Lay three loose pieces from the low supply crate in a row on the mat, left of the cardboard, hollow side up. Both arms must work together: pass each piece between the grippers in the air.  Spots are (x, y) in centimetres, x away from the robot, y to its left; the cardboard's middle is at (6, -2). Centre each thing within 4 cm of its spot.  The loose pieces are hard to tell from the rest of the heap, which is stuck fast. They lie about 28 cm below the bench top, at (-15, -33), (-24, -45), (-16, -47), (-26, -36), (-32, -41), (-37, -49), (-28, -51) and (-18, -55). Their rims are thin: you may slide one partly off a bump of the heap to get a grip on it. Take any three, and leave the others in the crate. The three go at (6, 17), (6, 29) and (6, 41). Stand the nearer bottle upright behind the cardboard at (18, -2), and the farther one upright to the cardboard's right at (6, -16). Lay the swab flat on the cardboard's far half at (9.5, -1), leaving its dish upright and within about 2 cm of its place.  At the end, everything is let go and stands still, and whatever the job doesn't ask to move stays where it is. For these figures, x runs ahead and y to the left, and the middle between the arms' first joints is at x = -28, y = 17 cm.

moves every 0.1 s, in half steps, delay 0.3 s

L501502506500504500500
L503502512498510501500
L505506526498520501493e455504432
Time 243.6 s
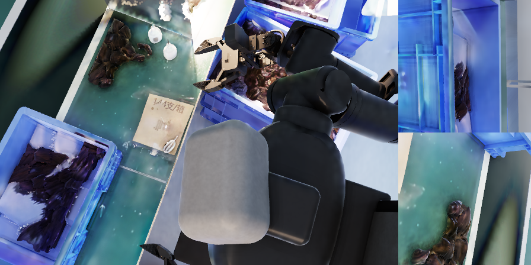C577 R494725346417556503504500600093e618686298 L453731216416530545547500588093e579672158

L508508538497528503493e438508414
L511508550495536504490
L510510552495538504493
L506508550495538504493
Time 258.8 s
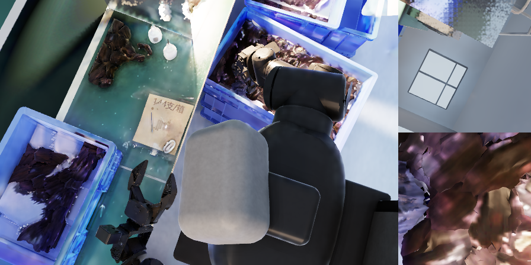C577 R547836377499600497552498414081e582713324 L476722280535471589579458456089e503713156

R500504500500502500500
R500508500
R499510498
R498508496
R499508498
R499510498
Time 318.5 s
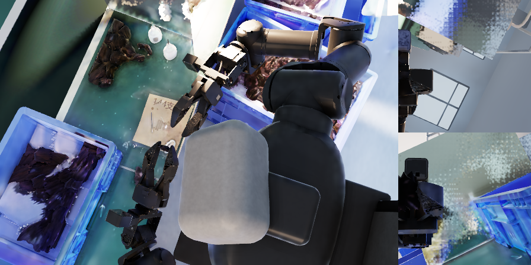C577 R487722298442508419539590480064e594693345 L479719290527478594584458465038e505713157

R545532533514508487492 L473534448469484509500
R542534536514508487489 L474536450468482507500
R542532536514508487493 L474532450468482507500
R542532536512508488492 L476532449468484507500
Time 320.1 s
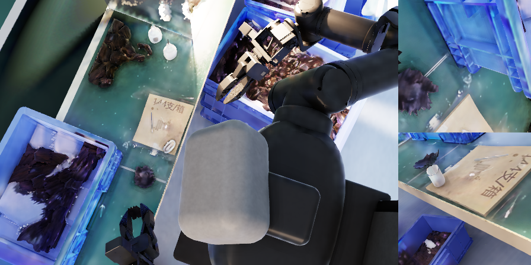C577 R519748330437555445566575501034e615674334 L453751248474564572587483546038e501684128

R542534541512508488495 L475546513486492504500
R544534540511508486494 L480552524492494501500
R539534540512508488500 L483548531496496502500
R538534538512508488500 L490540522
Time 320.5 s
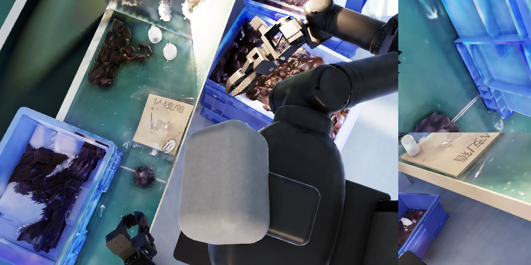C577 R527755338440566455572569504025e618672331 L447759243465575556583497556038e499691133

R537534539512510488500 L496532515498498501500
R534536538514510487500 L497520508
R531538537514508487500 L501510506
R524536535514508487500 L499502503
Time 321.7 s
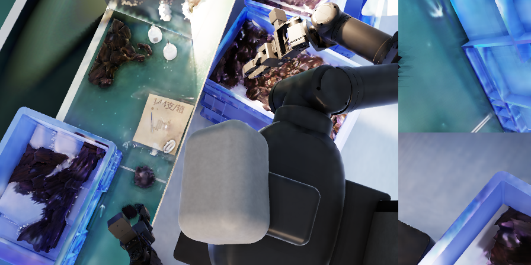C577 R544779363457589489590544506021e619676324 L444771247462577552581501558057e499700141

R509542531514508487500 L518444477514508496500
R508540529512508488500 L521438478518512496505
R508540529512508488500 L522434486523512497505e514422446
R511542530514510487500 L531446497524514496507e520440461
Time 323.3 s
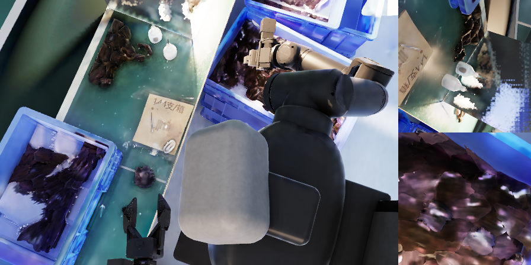C577 R555812392495594535599508493021e605699319 L466733260499521598592463509074e509687128

R504538514505504496500 L521476543526512495500
R500530511505502496500 L515484535520508496500
R502522504 L515488529516508497500
R498514501 L512490523513506499500
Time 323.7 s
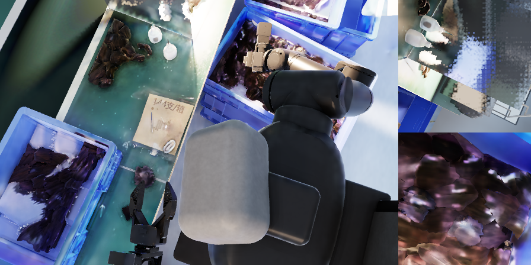C577 R557821398502591540599503489021e598705321 L472726270510499599591459490074e511698137

R501510502502502499500 L509492520510504498500
R502508504 L506492515507504497500
R499508498 L506494513505504498500
R500506500 L504496509506504499500
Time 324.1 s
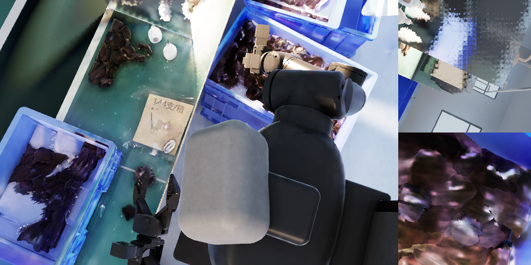C577 R557825399504591542599501488021e594707322 L475723275515487598589459481074e512705143

R501508502 L504496509506502499500
R501510502501500497500 L502498510504502498500
R502510504 L507496510504504498500
R499508503 L504496509504502498500
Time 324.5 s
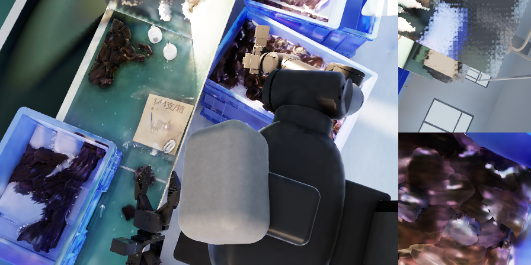C577 R557826399504590543599501488021e593708322 L476722277518482597588459476074e512707146

R501504502 L502498505
hold
hold
hold
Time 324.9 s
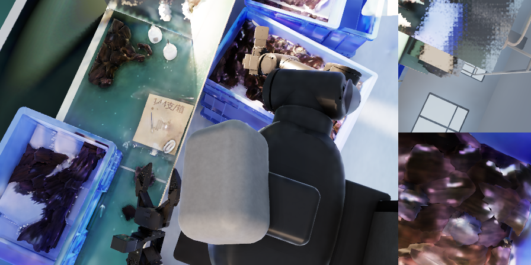C577 R558828400505590543599500487021e591709322 L477721279519480596588459474074e512709148

hold
R501508508
R505516517502498499500
R509528535502496499500
R511540545502494499500
R511540545502494499500
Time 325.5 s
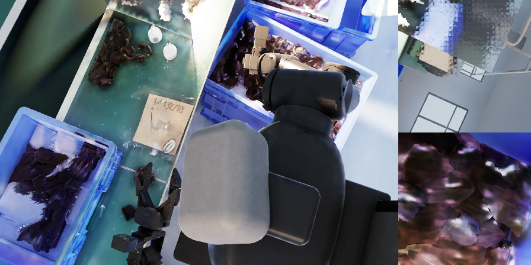C577 R558829401505590543599500488021e590709324 L477721279519479596587459474074e512709148

R512540536502496499500
R509534525
R506530513
R501522506
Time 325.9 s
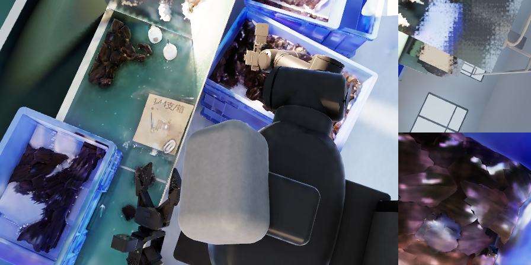C577 R560837410503589545600500492021e581711330 L477721279519479596587459474074e512709148

R502514504
R497506497500506500500
R493502490498512501500
R485502480498520501500
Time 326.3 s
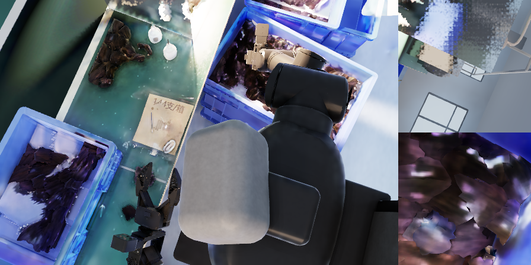C577 R561842412503589545600500493021e571712334 L477721279519479596587459474074e512709148

R487502475498526501500
R484504472499530503500
R486502473499530503500
R479502472497530503500
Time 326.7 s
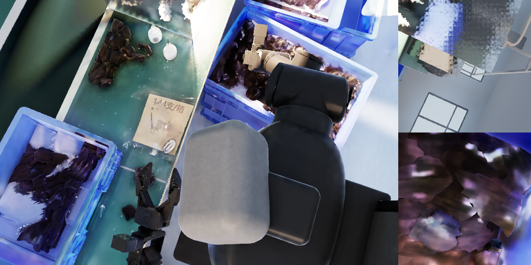C577 R560842411509589545598499482021e569713333 L477721279519479596587459474074e512709148

R476500475497528503500
R479500483499522503500
R485502485499518503500
R491502489499510503540
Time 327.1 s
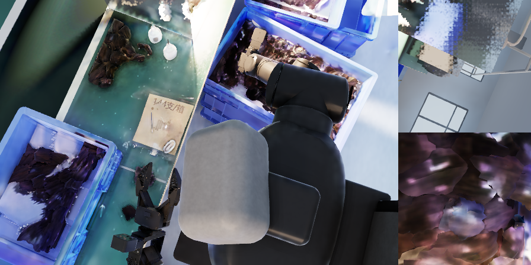C577 R558842406518589541592499461021e567716329 L477721279519479596587459474074e512709148

R495502493500502500540
R498502496500500500531
R500502496498500501513
R499502494
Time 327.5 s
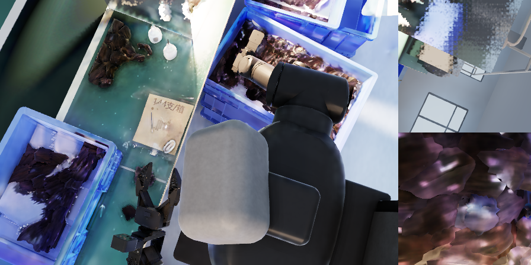C577 R556842404521590539588500453039e565717327 L477721279519479596587459474074e512709148

hold
hold
hold
hold
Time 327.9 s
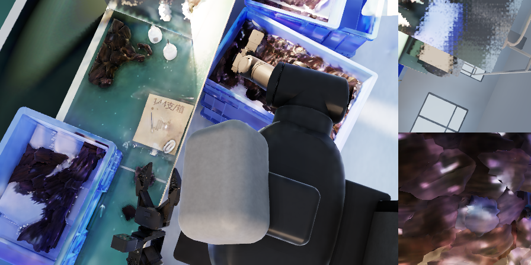C577 R555842404520590539588500453061e565717327 L477721279519479596587459474074e512709148

hold
R498502495
R496504491
R497504488498500501500
R497502488
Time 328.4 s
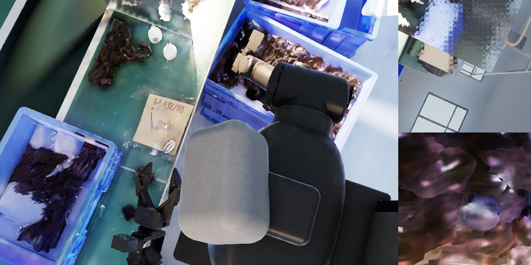C577 R555842403521590539588500453061e565717327 L477721279519479596587459474074e512709148

R497502488498500501500
R497504488
R498502495
R498502495498500501500
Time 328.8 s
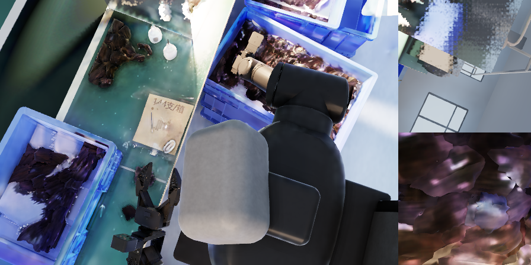C577 R555843401520590538588500452061e565717326 L477721279519479596587459474074e512709148

R497500493
R499500494
hold
hold
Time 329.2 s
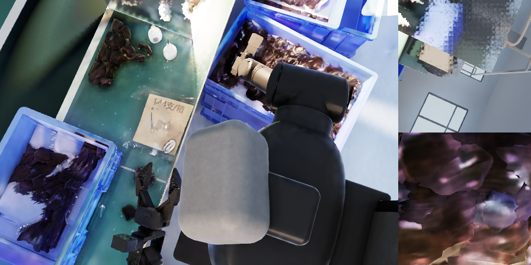C577 R554843399520591537588500452061e566717325 L477721279519479596587459474074e512709148

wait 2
R498504501
R498506501498500501500
R498506501
R498504505
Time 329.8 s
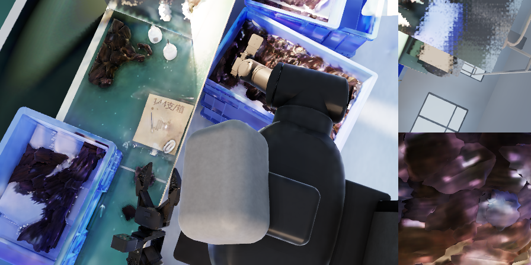C577 R554843399520591536588500452061e566717325 L477721279519479596587459474074e512709148

R498504505
R498504505
R498502505
R498502505
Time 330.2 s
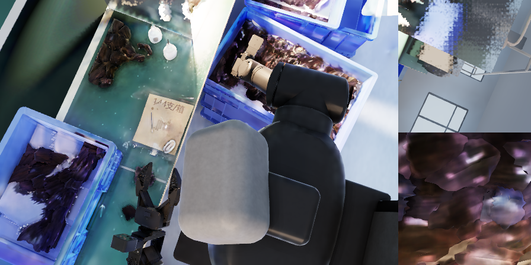C577 R554845398519592535588500452061e564717326 L477721279519479596587459474074e512709148

R498502505
R498502505
hold
R500500500
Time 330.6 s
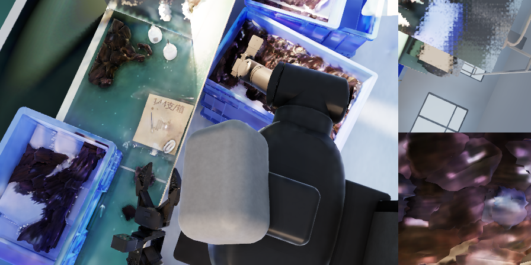C577 R554846398519591535588500452061e563717326 L477721279519479596587459474074e512709148

hold
hold
hold
R500496500
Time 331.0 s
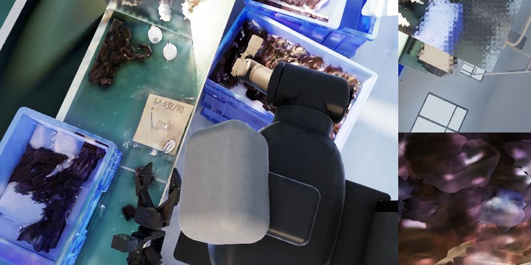C577 R554846399519591536588500452062e562717327 L477721279519479596587459474074e512709148

R500492500
R501494502
hold
R501500497500502500495
R501500497500502500495
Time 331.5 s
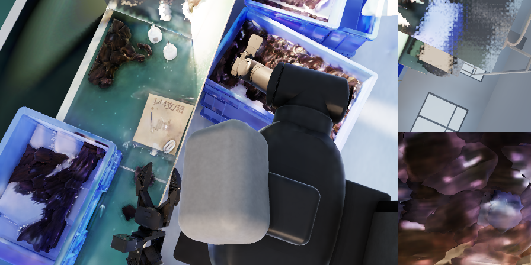C577 R554845399519591536588500453062e564717326 L477721279519479596587459474074e512709148

R501500497500502500490
R502500499500502500490
R500500500500500500490
R500500500500500500490
